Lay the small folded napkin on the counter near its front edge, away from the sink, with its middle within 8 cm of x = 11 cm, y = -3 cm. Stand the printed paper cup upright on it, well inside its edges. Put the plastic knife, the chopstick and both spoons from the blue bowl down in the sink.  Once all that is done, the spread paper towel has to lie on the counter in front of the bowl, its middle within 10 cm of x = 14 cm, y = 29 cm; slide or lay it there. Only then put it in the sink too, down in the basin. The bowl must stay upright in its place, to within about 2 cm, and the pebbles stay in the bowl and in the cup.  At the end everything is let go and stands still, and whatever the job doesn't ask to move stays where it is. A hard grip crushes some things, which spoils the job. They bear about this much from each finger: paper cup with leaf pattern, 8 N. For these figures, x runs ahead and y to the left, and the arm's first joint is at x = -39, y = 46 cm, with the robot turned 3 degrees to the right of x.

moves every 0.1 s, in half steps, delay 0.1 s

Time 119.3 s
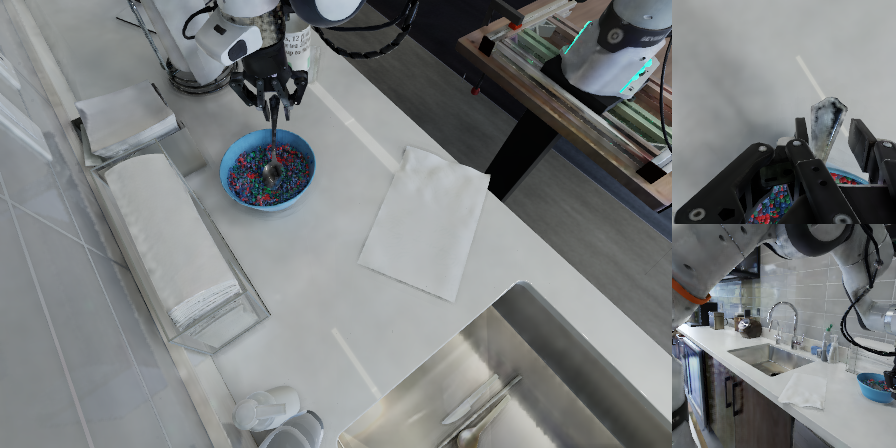C564 R471630374501600500600499501036e574513405

R494498500
R496496500
hold
hold
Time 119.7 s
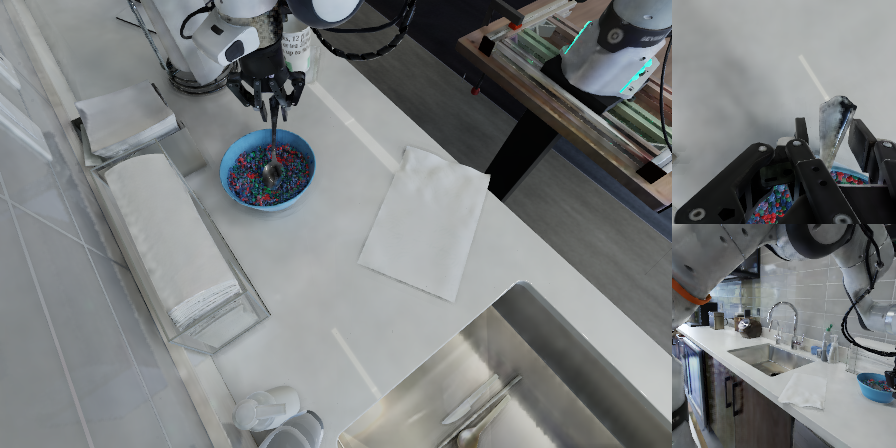C564 R469629374500600500600500501036e574514405

hold
R504500500
R504500500
R504500500
R504500500
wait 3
R502498500500500500464
